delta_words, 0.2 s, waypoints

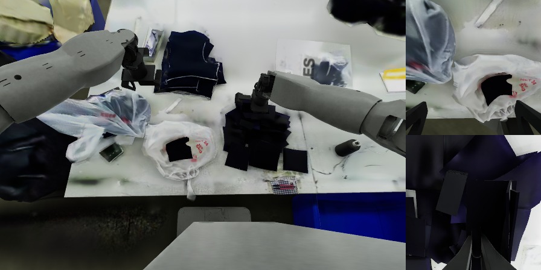R 230 815 430, 0 100 2, 12 -2 99, 9. L -219 642 436, 1 100 1, 100 -1 -1, 90. Base. Head 0 69. Camera 955, -1 93 36, 100 1 0

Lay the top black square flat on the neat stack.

R left 1 up 19 near 2 tipnear 1 close 9 L right 0 tipaway 0 close 1 B500500500
